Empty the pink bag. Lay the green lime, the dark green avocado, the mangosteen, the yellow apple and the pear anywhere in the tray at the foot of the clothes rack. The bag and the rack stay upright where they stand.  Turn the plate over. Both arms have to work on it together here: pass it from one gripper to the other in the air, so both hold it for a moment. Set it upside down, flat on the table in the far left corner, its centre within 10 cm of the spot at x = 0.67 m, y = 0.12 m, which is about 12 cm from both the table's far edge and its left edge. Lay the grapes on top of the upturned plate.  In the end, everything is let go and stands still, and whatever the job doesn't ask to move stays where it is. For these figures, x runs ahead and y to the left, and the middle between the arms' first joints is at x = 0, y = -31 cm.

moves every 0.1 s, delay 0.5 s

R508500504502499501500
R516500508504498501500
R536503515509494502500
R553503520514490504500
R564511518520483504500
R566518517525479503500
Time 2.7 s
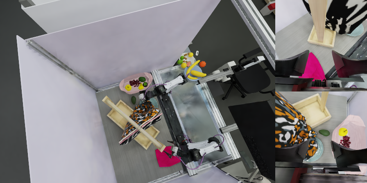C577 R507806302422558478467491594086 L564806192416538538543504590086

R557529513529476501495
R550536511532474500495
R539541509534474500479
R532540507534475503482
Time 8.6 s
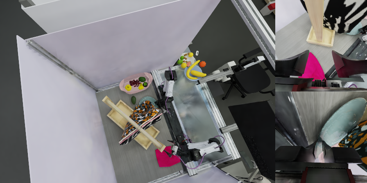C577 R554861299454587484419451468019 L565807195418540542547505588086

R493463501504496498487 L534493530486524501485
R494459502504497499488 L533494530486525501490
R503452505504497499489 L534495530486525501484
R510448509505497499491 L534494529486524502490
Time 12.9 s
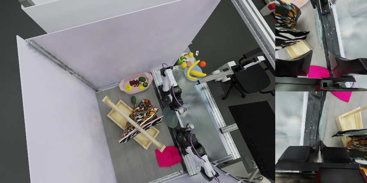C577 R587808271512574433412477459003 L599805232475564572596526511060

L493510518503501501500
L495505511503500501500
L497503507
L498504504
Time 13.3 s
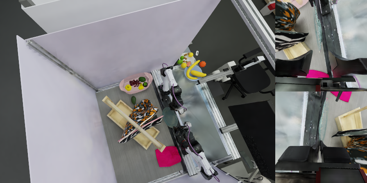C577 R587808271512574433412477459003 L596812238474562574596527511060

L499505503500500500460
L499506502500500500460
L500506501499500500460
L500505501499500500478
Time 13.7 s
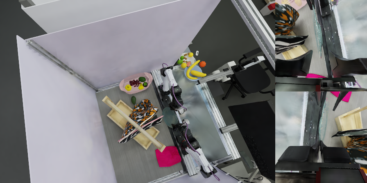C577 R587808271512574433412476458003 L595814243475561575596527510060

L500503501500500500482
hold
hold
hold
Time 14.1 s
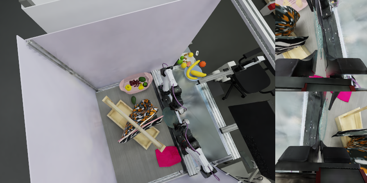C577 R587808271512574433412476458003 L594815243474560575596527511019

hold
hold
hold
hold
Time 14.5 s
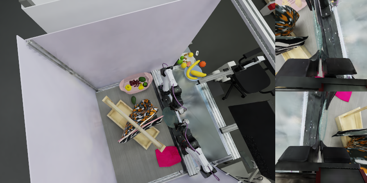C577 R587808272512574434412477458003 L594815243475560576596527510003

hold
R500499500500500500530
R500499500500500500530
R500500500500500500525
R499505503 L500495500
R499507504503500501500 L500493501
R499508504503500501500 L500494501
R499508504503500501500 L500494501
R499501509503500501500 L499494501
